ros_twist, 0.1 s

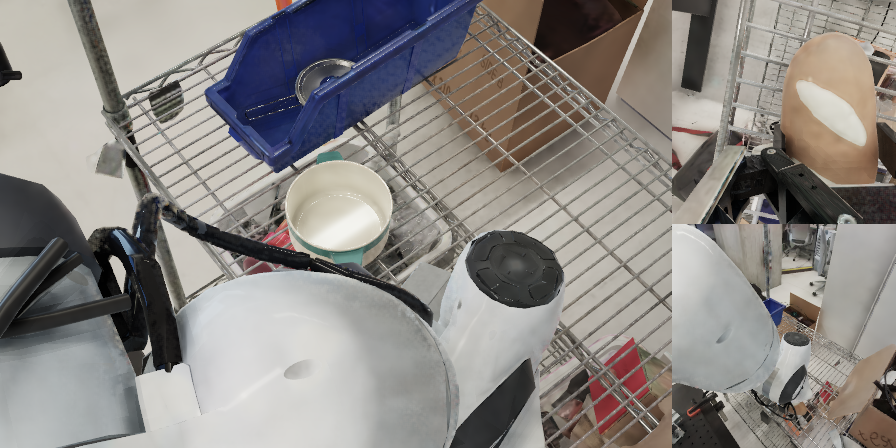R 569 -47 19, 0 0 -100, 94 34 0, 66. Camera 301 -232 892, 29 45 -85, 84 -54 0

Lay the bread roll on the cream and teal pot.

twist: {linear: {x: 0.000, y: -0.002, z: 0.006}, angular: {x: 0.00, y: 0.00, z: 0.00}}
gripper: {position: 0.025}
